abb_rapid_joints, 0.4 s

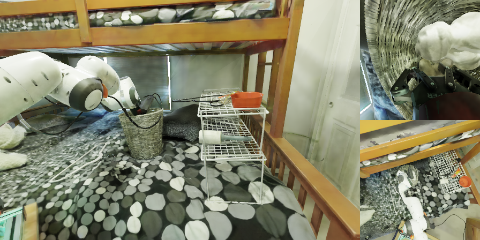R joints 23 64 28 -59 -44 138 -72, 689 535 146, 38 15 -91, -68 -62 -39, 66. Camera 224 -488 528, 57 77 -30, 80 -60 -1
MoveAbsJ [22.9,63.8,28.2,-58.5,-44.1,138.1,-71.6], vmax, fine, tool0;
g_MoveTo 66.3;

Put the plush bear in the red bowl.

MoveAbsJ [25.1,68.4,27.7,-51.2,-43.6,136.5,-73.1], vmax, fine, tool0;
g_MoveTo 65.7;
